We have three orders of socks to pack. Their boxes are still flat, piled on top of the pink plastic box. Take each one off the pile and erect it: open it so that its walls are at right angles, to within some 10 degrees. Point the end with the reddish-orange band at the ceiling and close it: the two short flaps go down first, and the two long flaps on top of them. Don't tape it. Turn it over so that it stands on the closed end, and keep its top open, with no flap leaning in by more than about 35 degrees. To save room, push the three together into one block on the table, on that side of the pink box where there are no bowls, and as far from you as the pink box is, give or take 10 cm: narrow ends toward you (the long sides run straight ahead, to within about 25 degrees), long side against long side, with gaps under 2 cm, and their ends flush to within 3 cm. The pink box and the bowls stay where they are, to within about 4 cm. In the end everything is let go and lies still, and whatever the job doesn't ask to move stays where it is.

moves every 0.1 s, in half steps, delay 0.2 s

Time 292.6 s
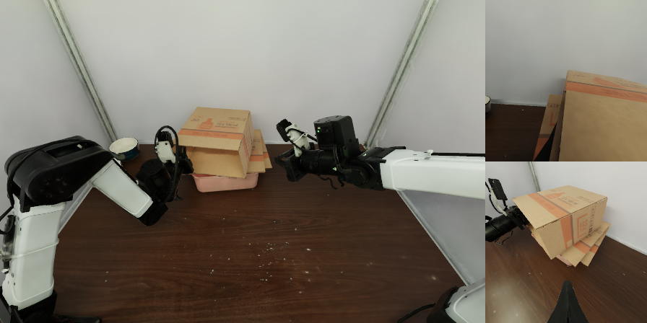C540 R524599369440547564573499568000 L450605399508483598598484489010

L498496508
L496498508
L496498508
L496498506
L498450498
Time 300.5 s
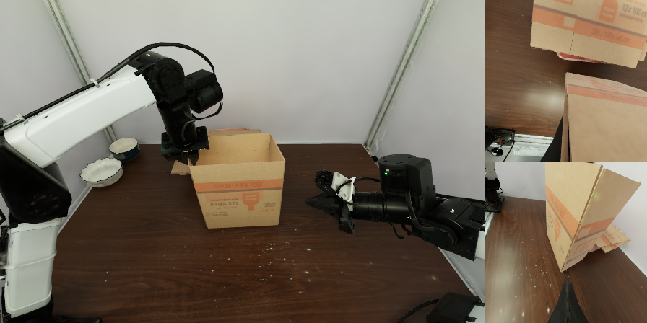C540 R539602334421542544535472589000 L469592356502597524598493521002

hold
hold
L500496502
L500494502
L500494500
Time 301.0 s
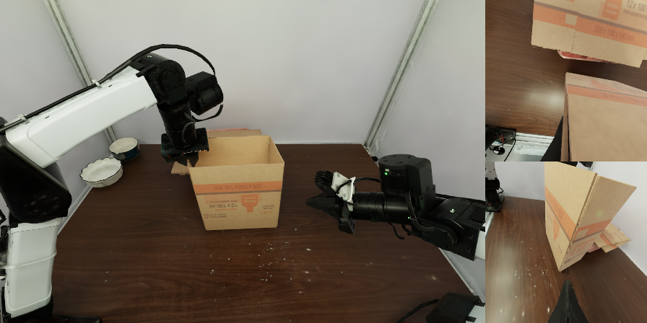C540 R539602334421543544535472589000 L468593356500597523598495521002

L500496500
L500496500
L500496500
L500494500
L502494500
R476492501 L500494500
R450486501 L500494500
R428476502 L500494500
R420454511506504506500 L502496500
R416442531511508509500 L500496500
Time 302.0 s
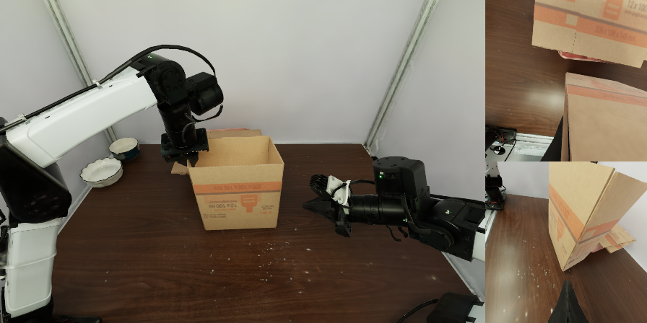C540 R535604331421546541532473591000 L468593356500597523598495521002

R412442541511510513500 L500496500
R405446549511510513500 L500496500
R428452542509510514500
R456448533511508515500 L502502500498510500499
R479444523511508515500 L502502500496522502499
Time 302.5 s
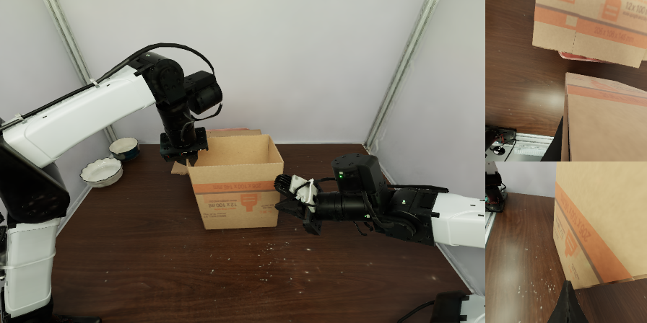C540 R519605333422550539530474592000 L468593356500597524598494521002

R485446519511506515500 L502502500494530502499
R485450515509504514500 L502502500492536500499
R485450515509504514500 L502508502492526500499
R487454513509502512500 L502514506492518500499
R516468491506502508500 L502520506490508501499
